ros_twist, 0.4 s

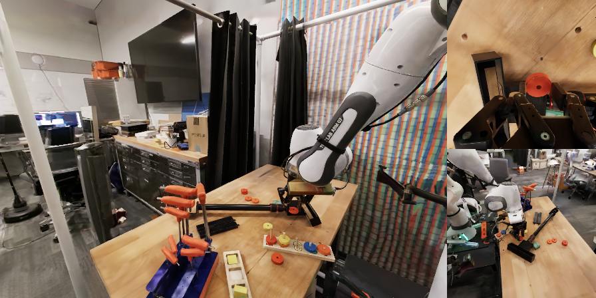R 400 -195 65, 12 -16 -98, 76 65 -1, 35. Camera 140 457 474, 68 -69 -24, -71 -70 -2

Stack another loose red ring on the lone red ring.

twist: {linear: {x: 0.118, y: -0.024, z: 0.038}, angular: {x: 0.00, y: 0.00, z: 0.00}}
gripper: {position: 0.000}
